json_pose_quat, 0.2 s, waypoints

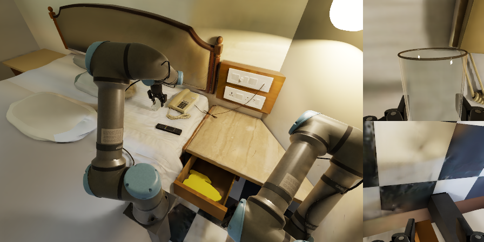R 197 -53 0, -37 52 -77, -93 -18 33, 54. L 580 597 299, 0 -1 -100, 4 -100 1, 61. Camera -206 -9 1044, 65 35 -68, 47 -88 0
{"right": {"position": [0.197, -0.053, 0.000], "rotation": [0.070, -0.692, 0.636, 0.335], "gripper": 0.054}, "left": {"position": [0.580, 0.597, 0.299], "rotation": [0.003, 1.000, 0.018, -0.001], "gripper": 0.061}}

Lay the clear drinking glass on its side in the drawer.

{"right": {"position": [0.197, -0.053, 0.001], "rotation": [0.071, -0.692, 0.636, 0.333], "gripper": 0.053}, "left": {"position": [0.581, 0.598, 0.306], "rotation": [0.001, 1.000, 0.018, 0.001], "gripper": 0.020}}
